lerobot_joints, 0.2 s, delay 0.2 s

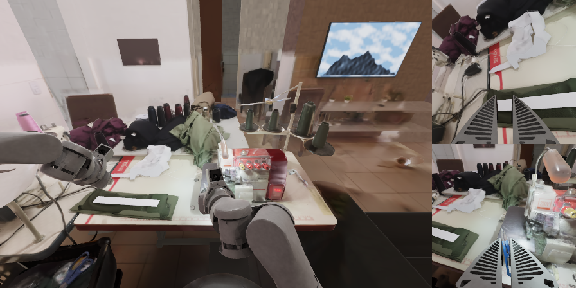R joints -77 1 -37 -138 29 -72 -50, 353 56 170, 81 19 -56, 23 -97 0, 15. L joints -63 82 158 -116 -94 33 42, 424 483 157, 60 31 -73, -8 -89 -44, 29. Base. Camera -117 26 645, 86 0 -51, 0 -100 -1
{"right_j1.pos": -76.8, "right_j2.pos": 1.0, "right_j3.pos": -37.2, "right_j4.pos": -137.6, "right_j5.pos": 28.8, "right_j6.pos": -71.8, "right_j7.pos": -50.4, "right_grip.pos": 13, "left_j1.pos": -62.7, "left_j2.pos": 81.9, "left_j3.pos": 158.2, "left_j4.pos": -116.4, "left_j5.pos": -93.9, "left_j6.pos": 32.5, "left_j7.pos": 42.3, "left_grip.pos": 24, "forward.pos": 0.0, "left.pos": 0.0, "turn_left.pos": 0.0}

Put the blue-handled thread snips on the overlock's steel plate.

{"right_j1.pos": -76.4, "right_j2.pos": 2.5, "right_j3.pos": -38.4, "right_j4.pos": -136.6, "right_j5.pos": 27.7, "right_j6.pos": -71.9, "right_j7.pos": -50.3, "right_grip.pos": 0, "left_j1.pos": -62.7, "left_j2.pos": 81.9, "left_j3.pos": 158.2, "left_j4.pos": -116.4, "left_j5.pos": -93.9, "left_j6.pos": 32.5, "left_j7.pos": 42.3, "left_grip.pos": 25, "forward.pos": -0.2, "left.pos": 0.1, "turn_left.pos": 0.0}
